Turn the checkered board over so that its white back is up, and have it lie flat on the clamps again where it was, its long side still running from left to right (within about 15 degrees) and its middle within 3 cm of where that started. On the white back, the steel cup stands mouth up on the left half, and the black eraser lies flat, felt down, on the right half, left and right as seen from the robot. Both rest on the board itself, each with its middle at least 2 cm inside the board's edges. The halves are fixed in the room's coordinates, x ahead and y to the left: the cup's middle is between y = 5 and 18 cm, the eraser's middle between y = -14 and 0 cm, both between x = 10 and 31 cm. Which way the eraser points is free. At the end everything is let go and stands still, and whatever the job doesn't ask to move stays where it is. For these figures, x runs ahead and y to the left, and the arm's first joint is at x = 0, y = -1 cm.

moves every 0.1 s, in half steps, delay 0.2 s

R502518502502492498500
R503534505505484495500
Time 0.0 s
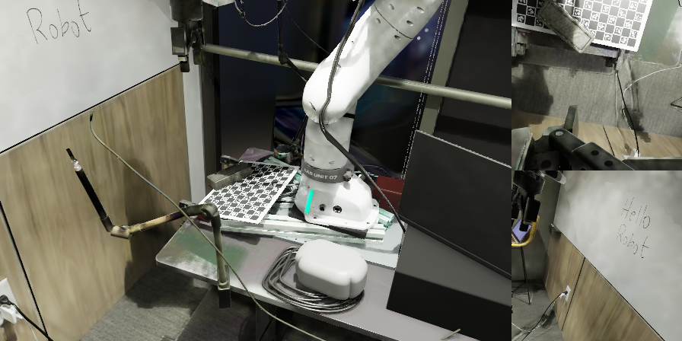C534 R460596512504599485478486403088e570519482

R508580511510464487500
R512618518515446482500
R513652522516432474500
R515668524514424470500
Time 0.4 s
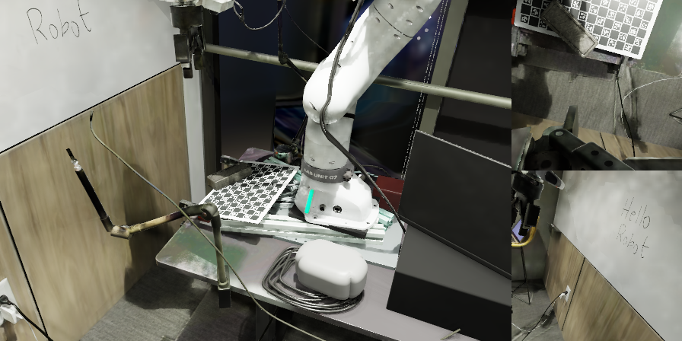C534 R462604512510599488490489401088e567518484

R514674526511420465500
R512674528507418463500
R510660526505424464500
R507646523501430466500
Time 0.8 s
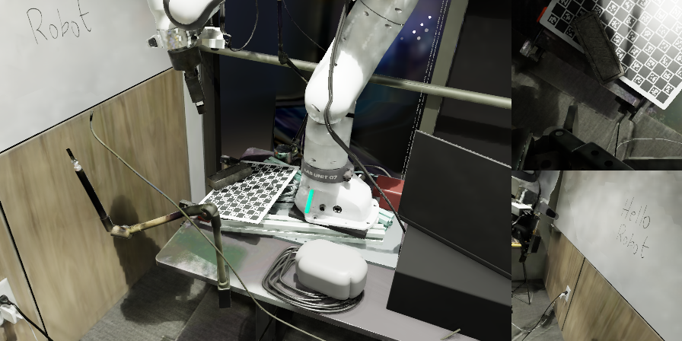C534 R466633515530595503532493405088e551516489

R501610518500446472500
R498578516499460480500
R490542513500476488500
R486514512501486496500
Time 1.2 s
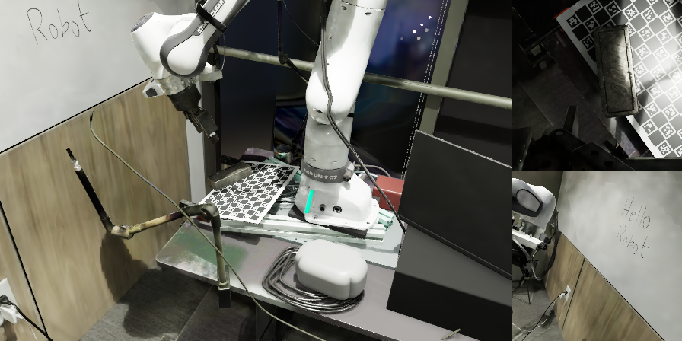C534 R469650517541590512554486417088e536515492

R482498512502492498500
R482494510502494500500
R484494510504494501500
R487494508
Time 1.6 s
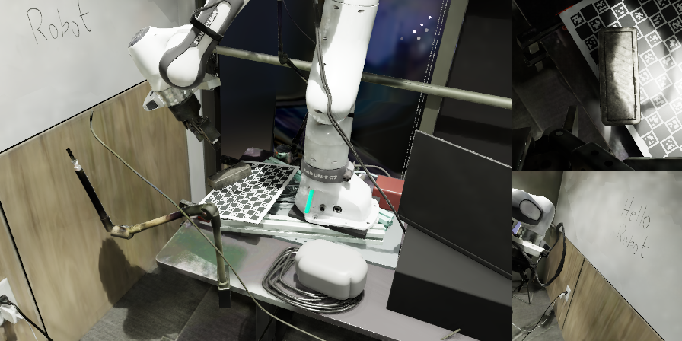C534 R468652517542590513556485418088e532515493

R489496507
R493498503
hold
hold
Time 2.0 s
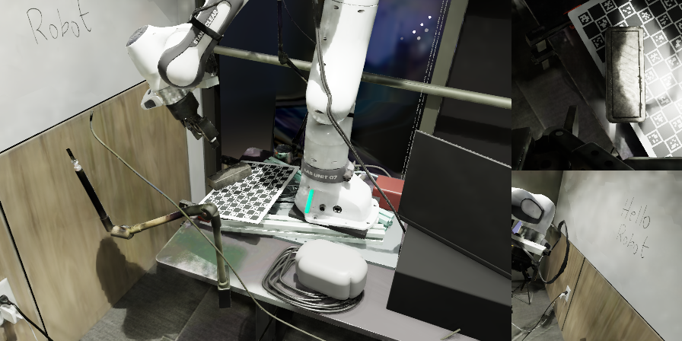C534 R467651518541590515558487420088e531516493

hold
hold
hold
hold
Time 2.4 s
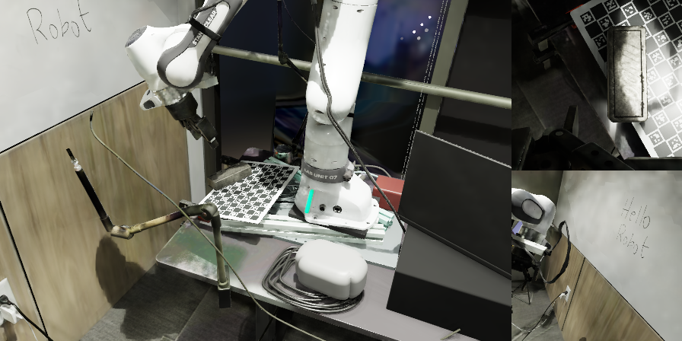C534 R466651518542590515558486420088e531516494

R506508501500500500484
R512516500500500500484
R524544501500500500486
R536568501
R546592501498500502500
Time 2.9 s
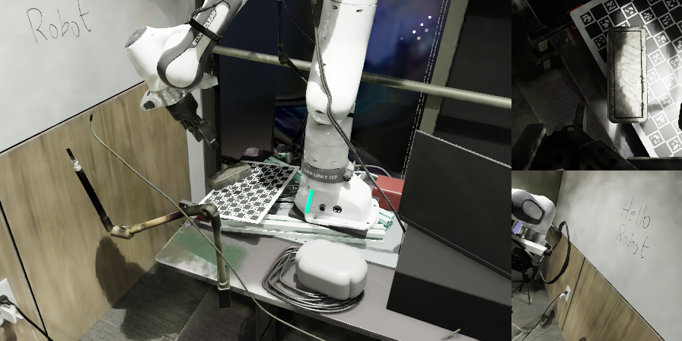C534 R467652518542589515558486420072e529516494

R554606504
R554602506499500504500
R550592507
R540574506
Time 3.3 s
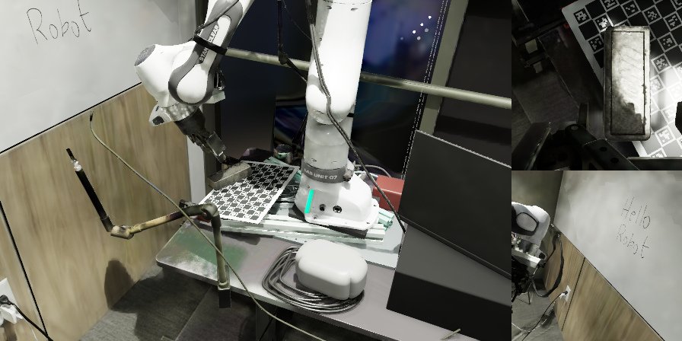C534 R473665518543589516560485421072e524517496

R531562506499504506500
R523548505499504506500
R521538507499504506500
R518528505499504504500
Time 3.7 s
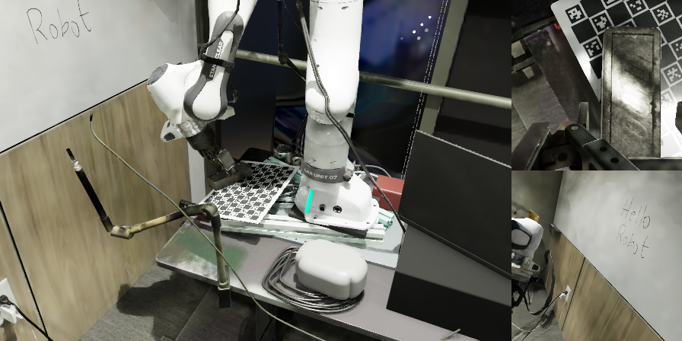C534 R478675519543589516561485422072e518519498

R514522504499506504500
R510514501499506506500
R508510503499504506500
R508508503499504506500
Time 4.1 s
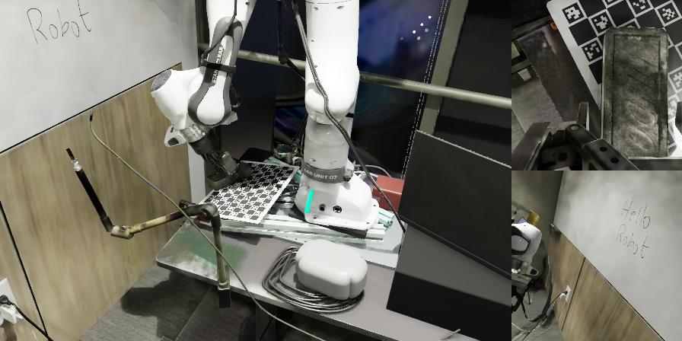C534 R479678520543589516561484422072e516520499

R508506503499504506500
R508506503499504506500
R508506501
R506502501
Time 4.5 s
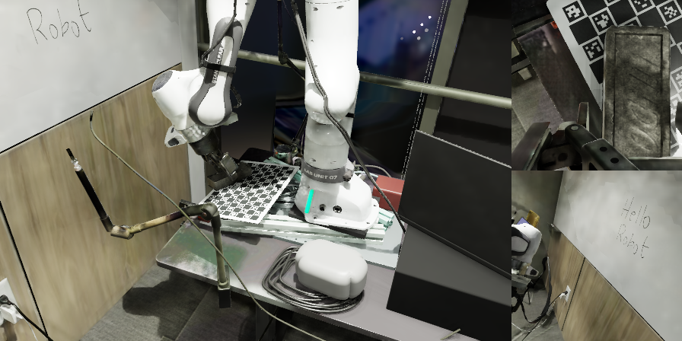C534 R479678520542589515560485422072e515520499

hold
hold
R500496500
R500496500
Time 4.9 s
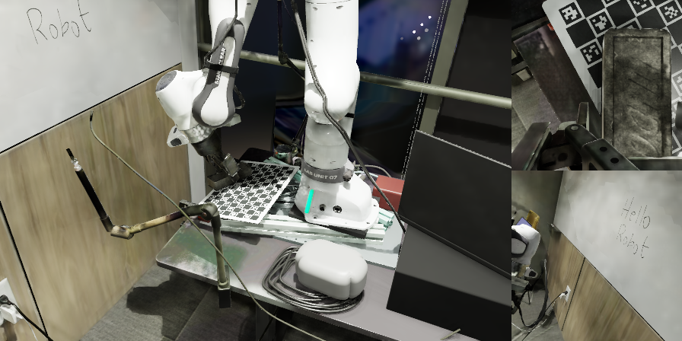C534 R480679520541590514559485421072e516520500

R500496500
R500496500
hold
hold
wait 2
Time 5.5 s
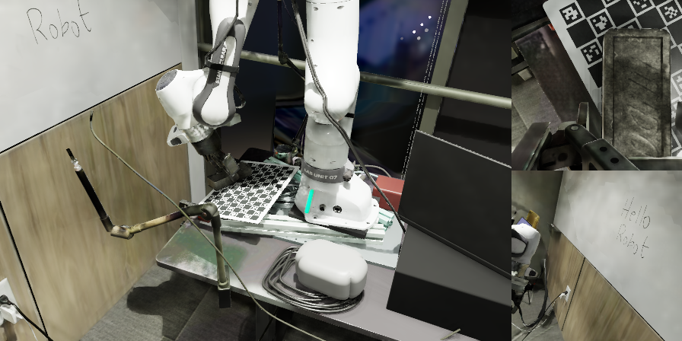C534 R480679520541590515560486421072e516520499

R500498500500500498460
R500498500500500498460
R500498500500500498460
R500498500500500498460
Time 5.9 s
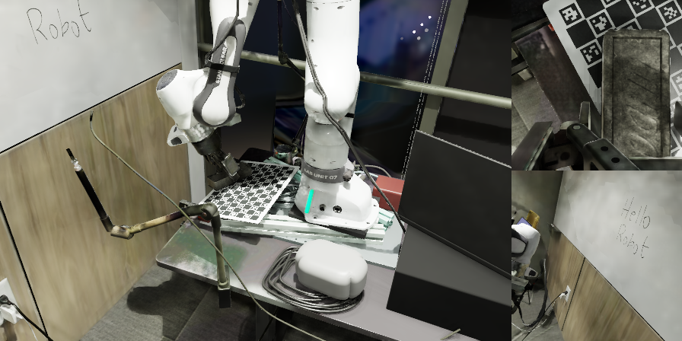C534 R480679520541590515560486421060e516520499

R500496500500500498460
R500494500500500498460
R496470497500502498460
R491446495502502500460
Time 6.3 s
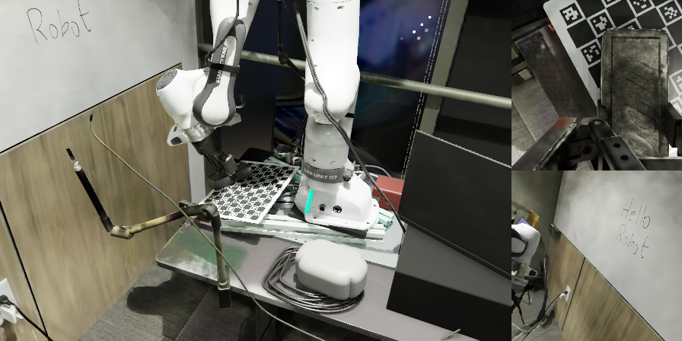C534 R480678520541590515559486421045e518519499

R470444453504516503490
R452452408505528507490
R438470366505540507490
R433486343507546507490
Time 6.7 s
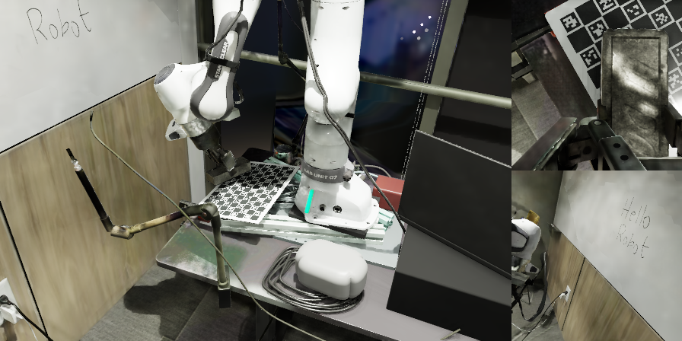C534 R478672517541590515555489417045e521518497

R432496335507550505490
R430502335505552505490
R430506337504554503490
R428510336504554501490
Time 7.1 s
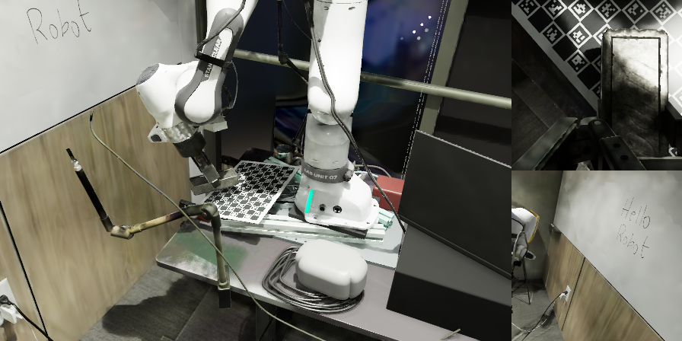C534 R467669491537592510532497405045e520518491

R434524351504550499490
R439536362503546496490
R454564395501536496490
R467588423499526496490
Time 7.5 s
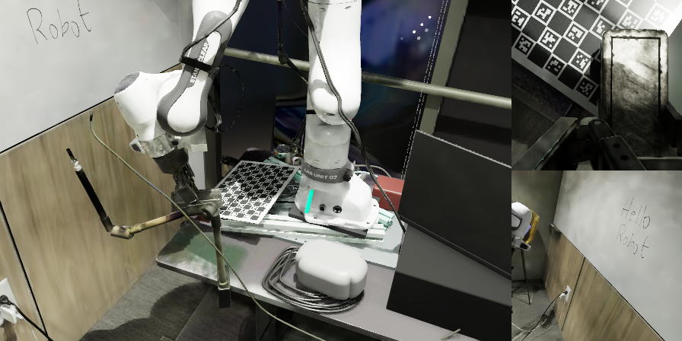C534 R459670471536593505510501401045e513521488

R476604452497518495490
R482612469495512495490
R485596480495508495490
R484576486496504497490
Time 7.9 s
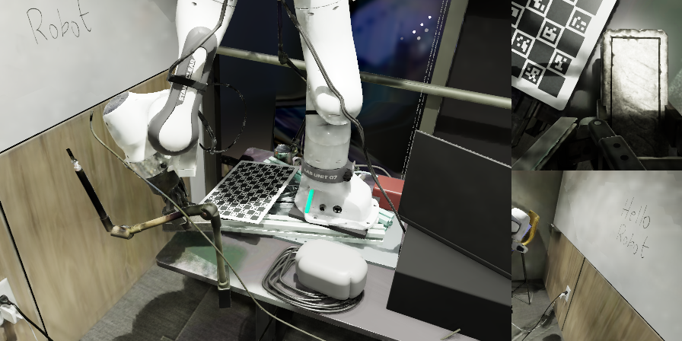C534 R457680465537593502503501400045e504525487

R484552488
R483536490
R485524492
R485518494
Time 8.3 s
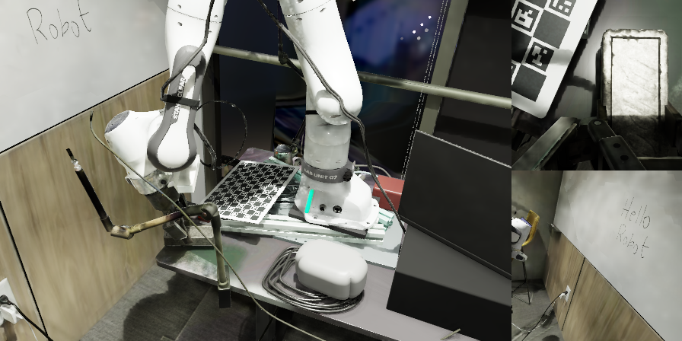C534 R457688464538592500501500400045e496530487

R487516494
R487516494
R489516494
R489516494
R491516495
R493512495
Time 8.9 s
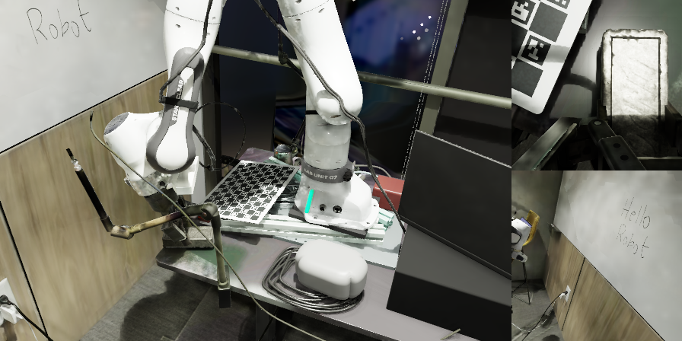C534 R456689464538593500501500400045e495531487

R496508497
hold
hold
hold
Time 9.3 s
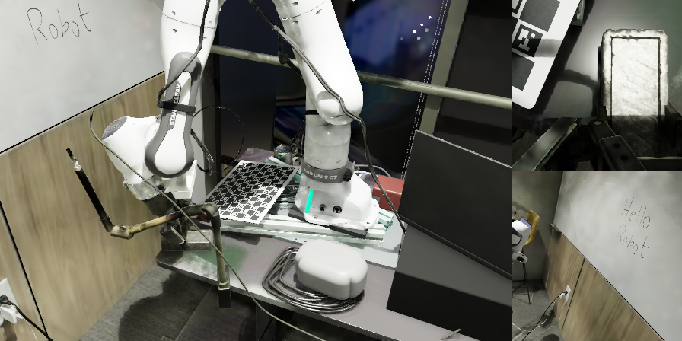C534 R455691463538593500501500400045e493532486

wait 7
R500496502500500500523
R500496502500500500523
R500496502500500500523
R500496502500500500517
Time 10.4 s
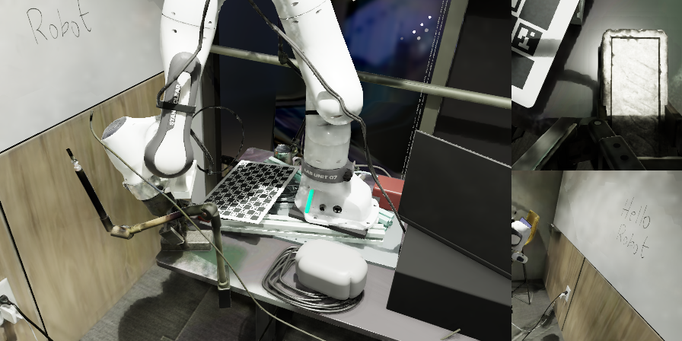C534 R455691463538593500501500400056e493532486

R494476501500500500508
R488458500
R481428507498496498500
R478402513495494495500
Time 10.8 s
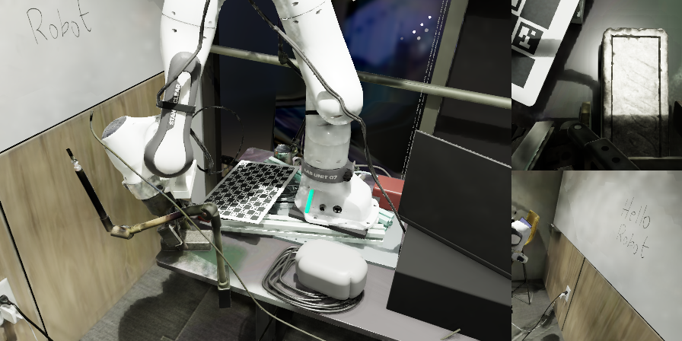C534 R454690464537593500501500400069e495531487

R487402547478476485500
R498412574463462477500
R513434609442448470500
R520454628426438465500
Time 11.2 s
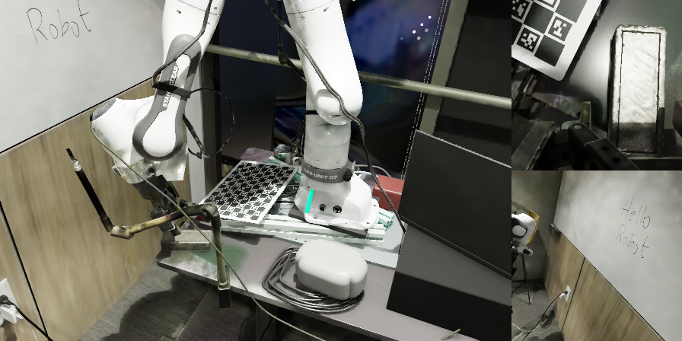C534 R451677470541591500511496401069e499528490

R525466635414436466500
R521472634408436467500
R516478628401440470500
R511482625397442473500
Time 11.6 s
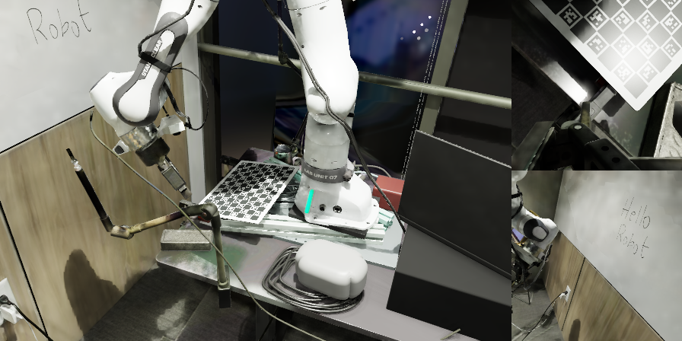C534 R455669494558581487537460416069e499529501

R504486614402450478500
R499490607409458483500
R493496578429468488500
R489498551445478492500
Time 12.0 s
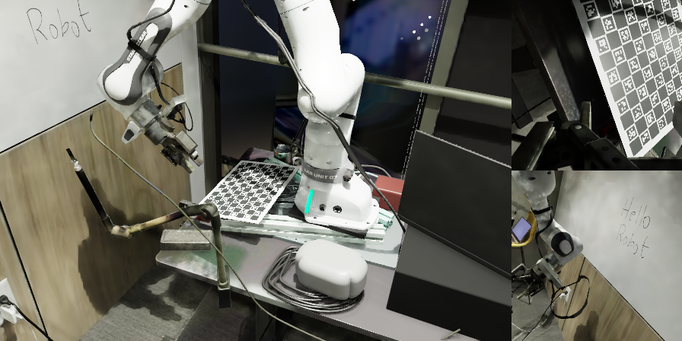C534 R460665517573561470548423458069e492538515

R487500520464484495500
R486500502476490497500
R487498492484492498500
R489496490486494498500
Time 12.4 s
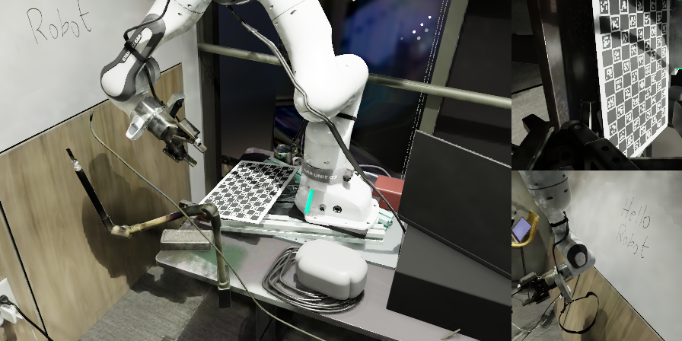C534 R459665522576555466548417472069e489544521

R492496489488496500500
R493496489488496500500
R493498491490498499500
R495500493492500499500
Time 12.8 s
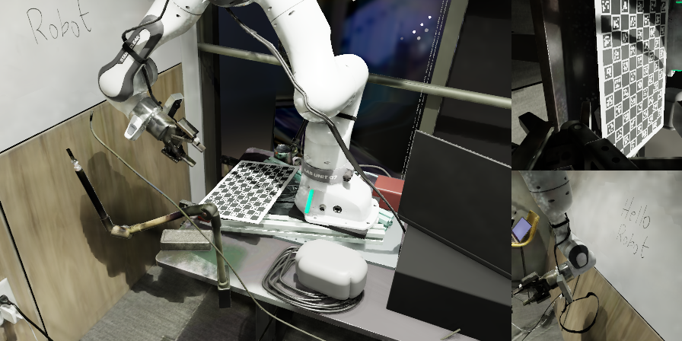C534 R459665522577554466548416475069e488545521

R497502495
R499502496
R499500496
R501498496
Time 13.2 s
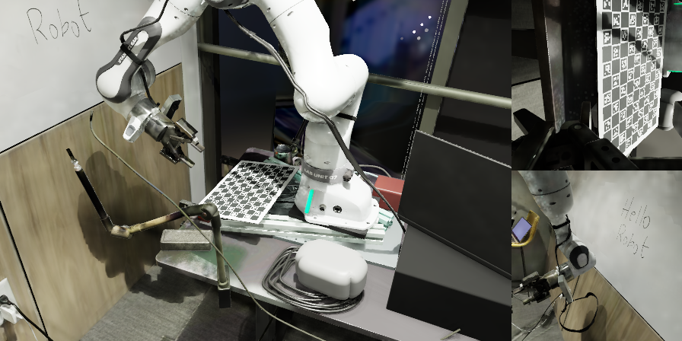C534 R458665522578552466548415478069e487546522

R499496496
R501496496
R500498498
hold
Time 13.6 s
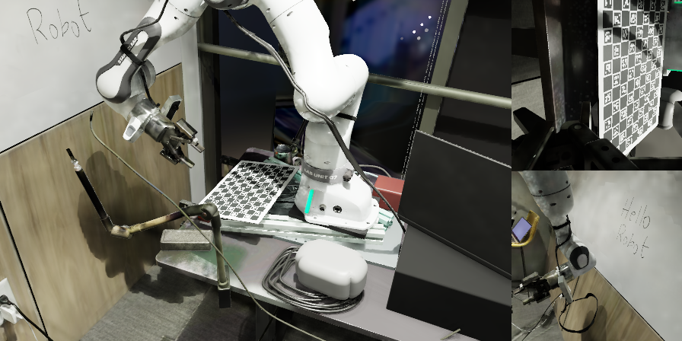C534 R458665521577552464548415478069e487547522

hold
hold
hold
R504508499499500496460
R507516497497500490460
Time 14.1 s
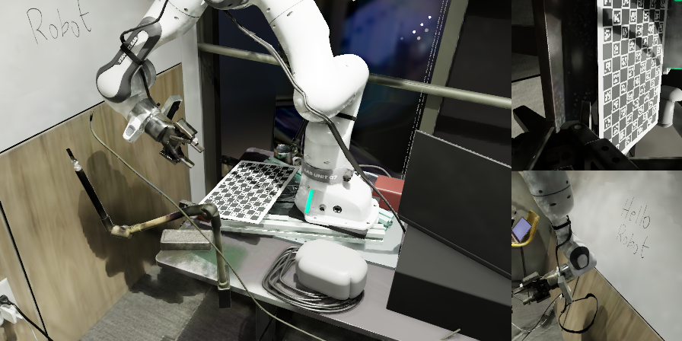C534 R458665521577552464548415478067e487547522

R511542493489498476460
R513570492483498463468
R515594492478498454477
R515610492477498450487
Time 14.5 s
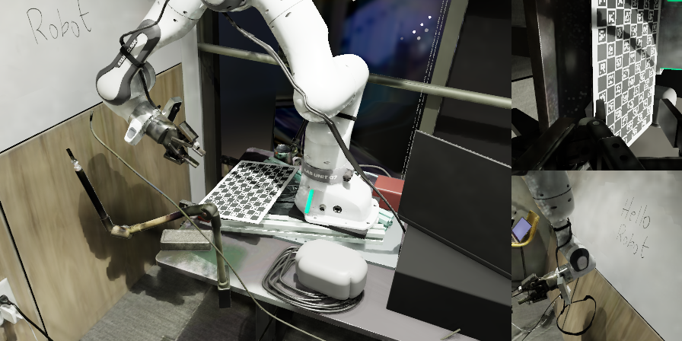C534 R461668520582542461538409484033e482556525

R521598491482498457500
R525578491489498466500
R530548490495496479500
R532522490501496490500
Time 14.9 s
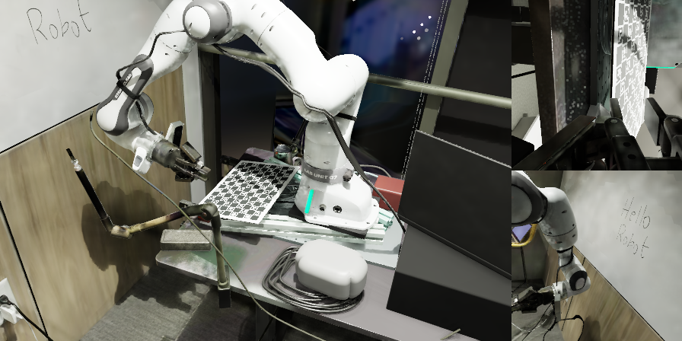C534 R465680517588521457520402494025e476571528

R532504490505496495500
R536496491506496499500
R542494488506496499500
R546496486508496501500
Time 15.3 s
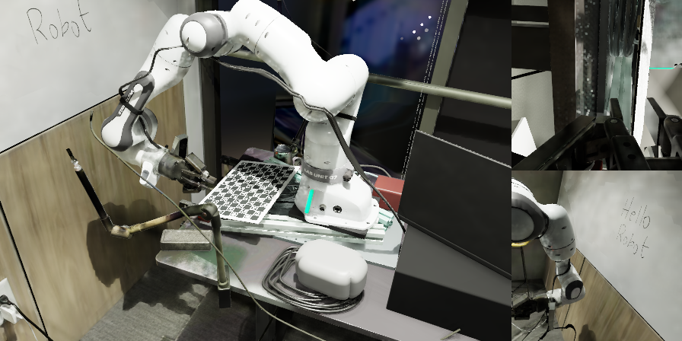C534 R470683515589515457515401497025e474577529

R544496488508496501500
R542498490508498501500
R535498493508498503500
R531500496508498503500
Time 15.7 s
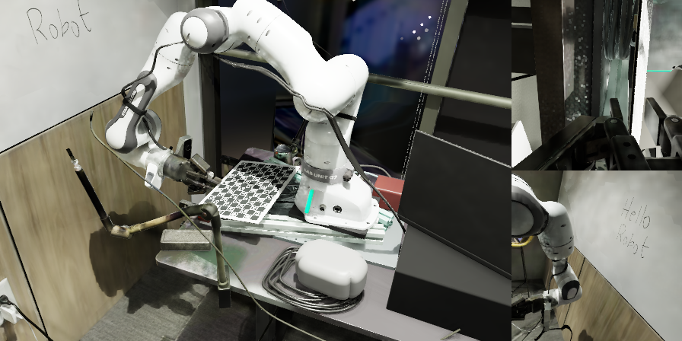C534 R473682513589515458515401497025e475574529

R524502499508498503500
R520502501508498503500
R516504502508498503500
R514504504508500503500
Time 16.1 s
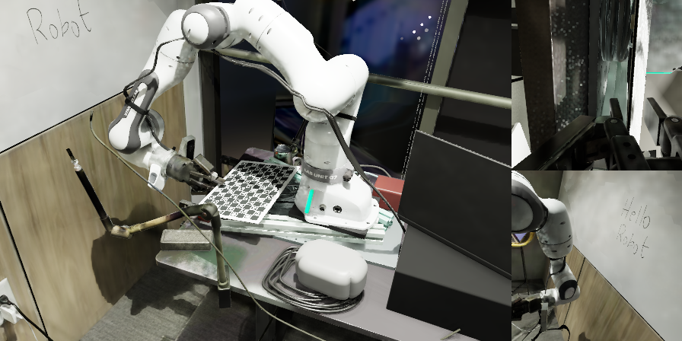C534 R475682512590515458515401497025e475572529

R514504504508500503500
R514504504506500501500
R512502502
R508500501
